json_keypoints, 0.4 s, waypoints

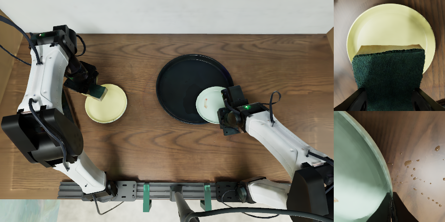R 262 -197 60, 17 -3 -98, -97 -19 -16, 3. L 365 324 167, -1 -1 -100, 92 -38 0, 41. Camera 63 36 787, 32 0 -95, 1 -100 0
{"right": {"points": [241.8, -192.7, 178.6, 273.0, -194.7, 62.3, 251.1, -198.9, 58.6]}, "left": {"points": [366.4, 324.8, 286.5, 393.7, 311.7, 166.4, 336.9, 335.4, 166.7]}}

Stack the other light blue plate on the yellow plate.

{"right": {"points": [242.5, -191.6, 219.5, 271.4, -193.9, 102.6, 252.0, -197.8, 99.6]}, "left": {"points": [366.2, 324.7, 286.5, 388.9, 313.7, 166.5, 341.7, 333.3, 166.6]}}
